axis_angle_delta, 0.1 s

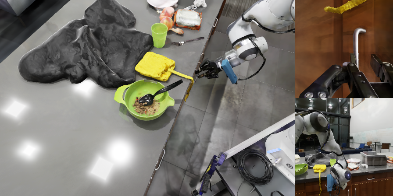R 516 65 -84, 32 71 -63, 54 41 74, 28. Camera 55 621 763, 46 -23 -86, -46 -89 -1

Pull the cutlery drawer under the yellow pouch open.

position: 0.4 0.1 -1.5; rotation: -0.96 0.29 0.01 2.1; gripper: 2.8
